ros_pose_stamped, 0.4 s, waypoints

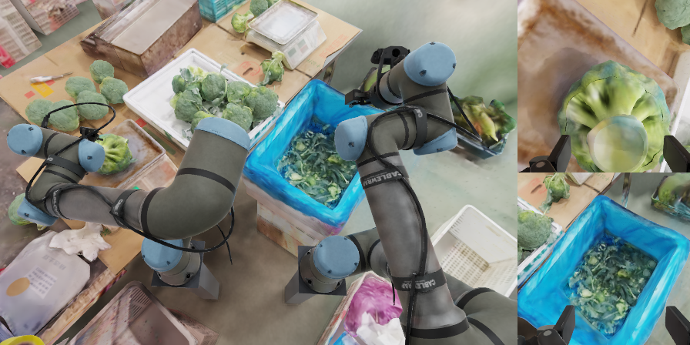R 377 -314 435, 50 0 -87, 1 -100 1, 87. L 310 536 219, 47 4 -88, 87 -18 45, 87. Camera -195 -26 1051, 48 1 -88, 4 -100 1
right_pose: {position: {x: 0.3773, y: -0.3143, z: 0.4346}, orientation: {x: 0.966, y: 0.004, z: 0.257, w: 0.003}}
right_gripper: {position: 0.0875}
left_pose: {position: {x: 0.3103, y: 0.5359, z: 0.2193}, orientation: {x: 0.744, y: 0.624, z: 0.197, w: 0.140}}
left_gripper: {position: 0.0867}

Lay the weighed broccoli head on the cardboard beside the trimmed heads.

left_pose: {position: {x: 0.3156, y: 0.5363, z: 0.2103}, orientation: {x: 0.744, y: 0.623, z: 0.196, w: 0.140}}
left_gripper: {position: 0.0872}
